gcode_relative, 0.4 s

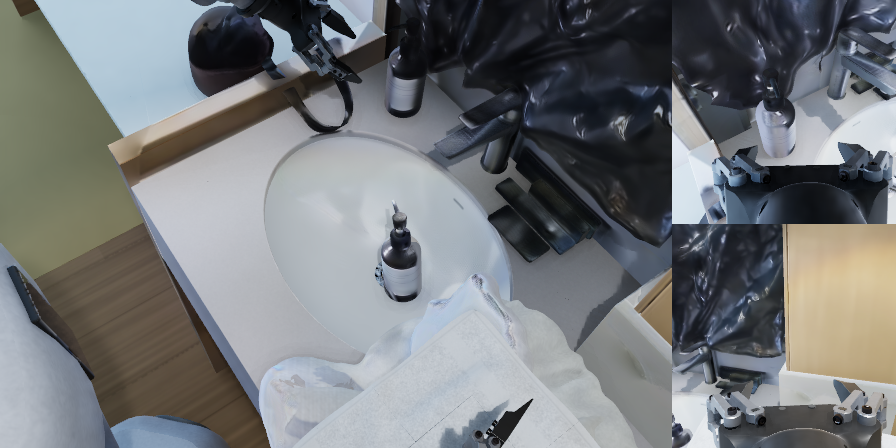R 422 -330 279, 92 26 -30, 27 -96 -1, 90. L 606 236 139, 62 -36 -70, -50 -87 0, 89. Camera 187 -329 821, 30 43 -85, 83 -56 0

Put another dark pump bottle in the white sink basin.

T2 G91 G1 X10.8 Y3.8 Z1.8 A0.3 B0.1 C1.6 S89.8
